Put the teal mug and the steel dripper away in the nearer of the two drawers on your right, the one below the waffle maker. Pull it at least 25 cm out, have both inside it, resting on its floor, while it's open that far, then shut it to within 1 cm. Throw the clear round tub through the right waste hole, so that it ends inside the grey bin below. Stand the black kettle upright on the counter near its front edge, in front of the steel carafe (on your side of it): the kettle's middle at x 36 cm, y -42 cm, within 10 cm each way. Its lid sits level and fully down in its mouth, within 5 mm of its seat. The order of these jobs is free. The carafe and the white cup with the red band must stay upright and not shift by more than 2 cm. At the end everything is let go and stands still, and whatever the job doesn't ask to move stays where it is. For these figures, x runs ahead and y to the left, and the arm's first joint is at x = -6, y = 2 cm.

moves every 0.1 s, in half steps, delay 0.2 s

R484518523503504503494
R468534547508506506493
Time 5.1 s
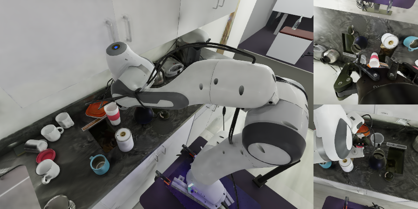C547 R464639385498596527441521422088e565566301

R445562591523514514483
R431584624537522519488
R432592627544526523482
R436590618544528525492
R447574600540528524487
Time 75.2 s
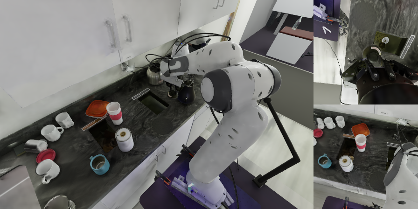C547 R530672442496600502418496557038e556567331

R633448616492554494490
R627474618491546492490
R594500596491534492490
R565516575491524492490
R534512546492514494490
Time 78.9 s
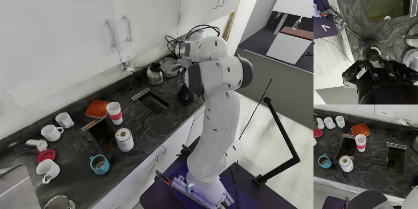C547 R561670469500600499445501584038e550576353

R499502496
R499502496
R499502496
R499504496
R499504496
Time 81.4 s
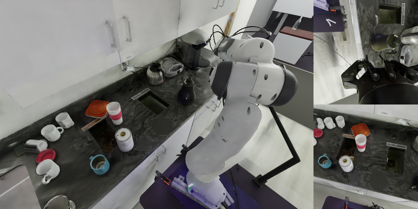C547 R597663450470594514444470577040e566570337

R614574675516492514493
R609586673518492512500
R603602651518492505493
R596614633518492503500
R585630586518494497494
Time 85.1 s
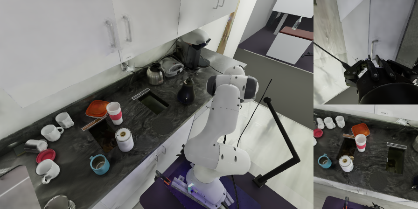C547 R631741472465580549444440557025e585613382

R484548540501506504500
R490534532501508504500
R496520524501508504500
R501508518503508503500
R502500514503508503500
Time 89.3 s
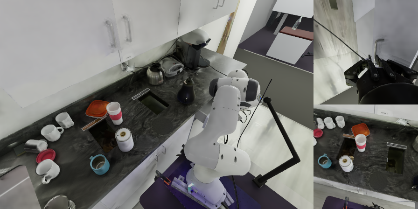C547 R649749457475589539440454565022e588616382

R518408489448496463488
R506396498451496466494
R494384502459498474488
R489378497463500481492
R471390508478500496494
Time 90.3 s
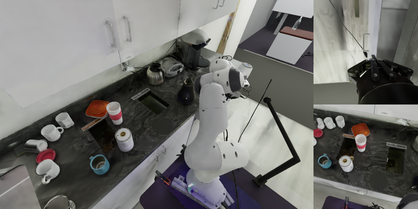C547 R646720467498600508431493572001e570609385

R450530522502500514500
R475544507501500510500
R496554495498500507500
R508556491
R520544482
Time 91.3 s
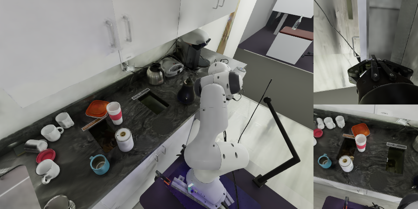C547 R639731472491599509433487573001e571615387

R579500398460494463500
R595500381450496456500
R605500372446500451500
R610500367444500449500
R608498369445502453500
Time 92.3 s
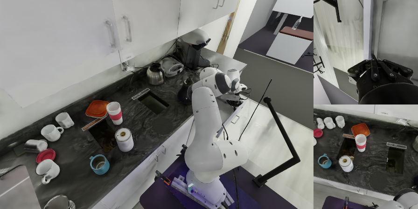C547 R664731447532590470438543565000e564624391

R520500459486504494500
R512500468489504497500
R510500468489504499500
R510500468489504499500
R510500468489504499500
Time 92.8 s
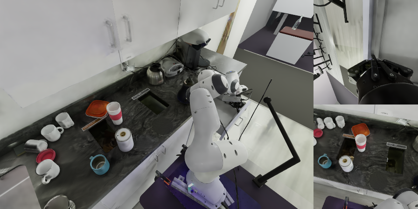C547 R668731443537586465441551562000e562627392

R510500468489504499500
R494482485489504499500
R478462502489504499500
R463428517489502499500
R454396528489500499500
R427366527492496502500
R403348524495492505500
R373348507497490511514
R349354489498486515506
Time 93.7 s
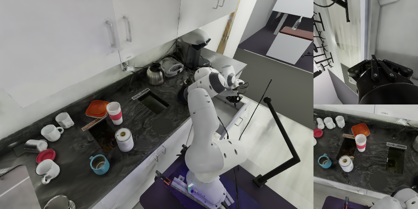C547 R661720452540585465440553560000e557623391

R330372465497484518506
R321388449496480522500
R315404434494478524505
R313412426494474529500
R313422420494470531505
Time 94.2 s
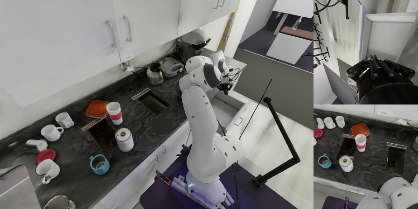C547 R634696459541587473431549553009e543605381

R314426416495466535500
R314434409494462537505
R313438406493458540500
R314444401491454542505
R313448399491450542500
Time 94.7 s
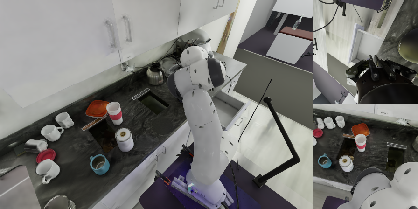C547 R599681456535592481417540539016e536585361

R317454396491448542505
R318458394491446542500
R320464387491444540500
R320466385490442538500
R322470380491440536506
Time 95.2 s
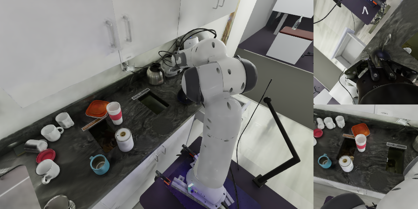C547 R564671447522597489403523510022e547571340

R328472378492440531506
R337478374493438527507
R344482370492436523500
R352488367493434521505
R358494366494434516500
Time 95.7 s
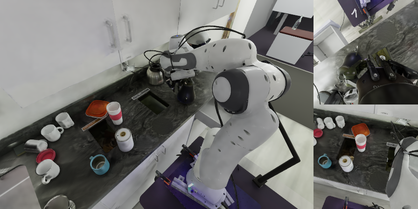C547 R528665432506600493403504476029e564567328

R364500364496434514505
R365504362498436513500
R367510361499438511500
R368514359501442510500
R372518358500446506500
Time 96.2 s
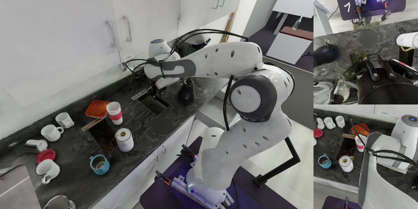C547 R497662411500600495418497442035e570567324

R376520356499448504500
R380522357501452502500
R381526361501454502500
R384532363502458499500
R384536364501462498500
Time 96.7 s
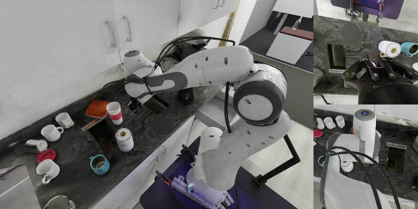C547 R469662386498600498439497421035e567566323

R385542366501466496500
R384542371502470493500
R383548375502474493500
R381554376502478491500
R390570386502482491500
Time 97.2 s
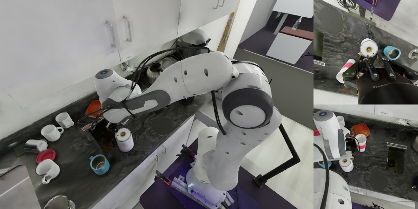C547 R444667359497600499459498409035e554566321

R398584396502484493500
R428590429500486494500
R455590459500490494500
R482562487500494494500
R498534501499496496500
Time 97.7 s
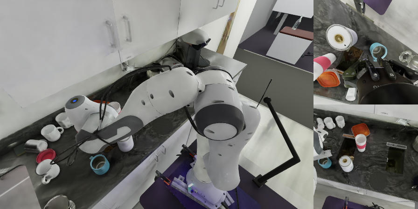C547 R424680337498600500470499405035e535569317

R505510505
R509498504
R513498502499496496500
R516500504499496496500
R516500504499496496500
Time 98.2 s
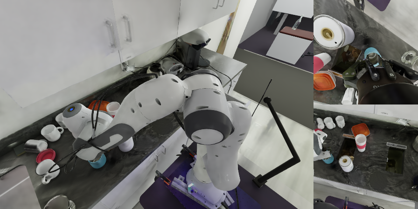C547 R421686336498600501470500405035e529571316

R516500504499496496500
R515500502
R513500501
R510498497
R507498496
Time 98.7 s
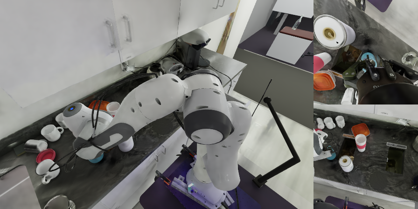C547 R422686336500600500471500404035e529571316

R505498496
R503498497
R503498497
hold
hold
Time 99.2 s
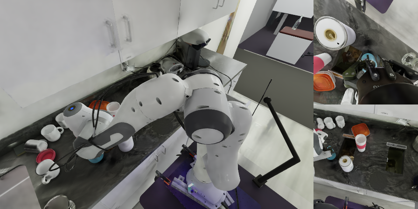C547 R423686336500600500472500404035e529571316

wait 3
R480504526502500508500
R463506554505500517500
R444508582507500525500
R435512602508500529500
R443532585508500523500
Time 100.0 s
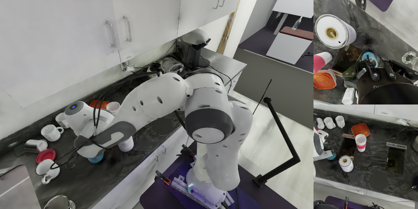C547 R421685339496600501472500404035e529570316

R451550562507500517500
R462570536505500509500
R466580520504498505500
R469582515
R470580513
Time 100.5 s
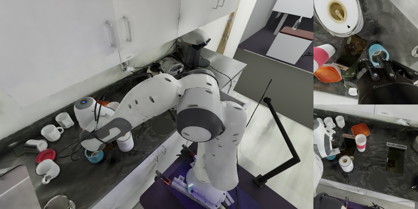C547 R414690351485599503471499404035e525572318

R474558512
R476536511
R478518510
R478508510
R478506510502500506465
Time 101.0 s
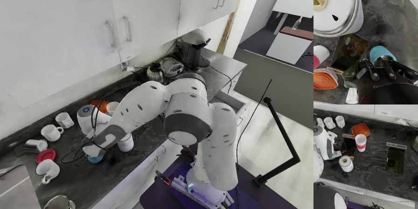C547 R413701351486599504472500404035e518576318

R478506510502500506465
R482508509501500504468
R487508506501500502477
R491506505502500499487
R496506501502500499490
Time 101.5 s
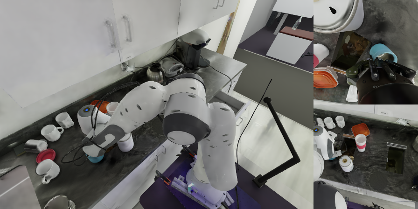C547 R411701352483599504472499404012e517576318

R498506501502500499490
R502506499501500498490
R502506499
R502506499
R504506499
R504506499
R504506499
R504506499
R504506499
R506506498
R506506498
R506506498
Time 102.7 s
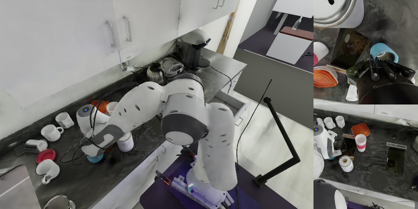C547 R410701353483598505472500404010e517576318

R506506498
R506506498
R506480498
R506454498
R511406501499502498490
R520362503499504498490
R548322509499510498490
R580300517500512500490
R622312528500514500490
R653330533499516498490
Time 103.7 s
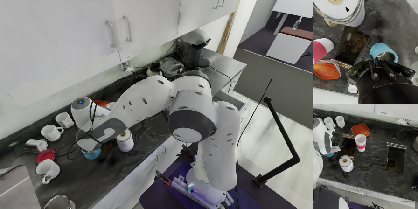C547 R409687353483598505472500404010e524573319

R686370539499518498490
R703400540498518499490
R715430541498520501490
R719450539498520501490
R721466539499522502490
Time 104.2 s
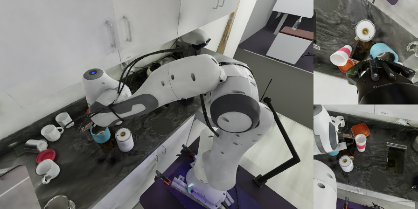C547 R432660363484599506465500406010e551566319

R719476538499522502490
R717486538499524502490
R712494537499526504490
R706502537499528504490
R702506538499530504490
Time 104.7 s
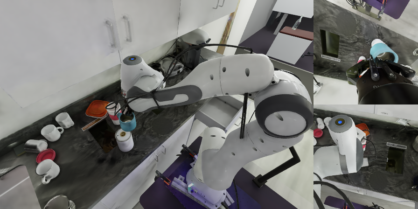C547 R467655376486599508453501412010e579568314

R698512539499532504490
R694516540499534504490
R691520541499536504490
R687524542499538504490
R683526545499544504490
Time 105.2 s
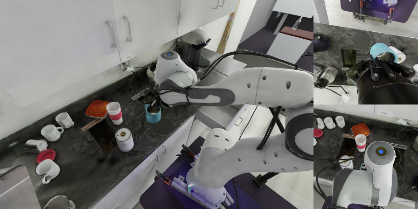C547 R503657389488599511435500424010e598577302

R680530547499548504490
R674534548499554502490
R671536551501558502490
R664538557501566502490
R660542565501572502490
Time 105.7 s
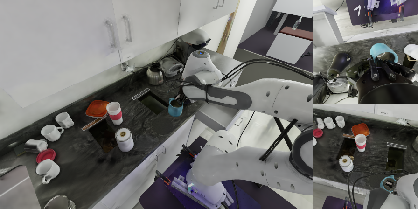C547 R538662401490599513415499447011e601582289

R658546573500580500490
R660546581499584498490
R662548587499590496490
R663550591498592494490
R664552593498596492490
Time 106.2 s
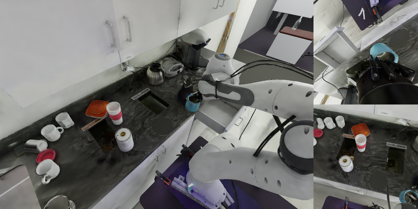C547 R569669413495598517400496491011e593578289

R662554595496596493490
R657558597496596495490
R653560600496596495490
R638556598496588493490
R624552594495578491490
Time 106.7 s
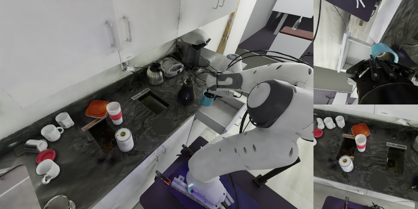C547 R599679428504599516412496547010e580569310

R624556598494574487490
R628562601494570487490
R640582604494570487490
R642600603493568490490
R630620598492566494490
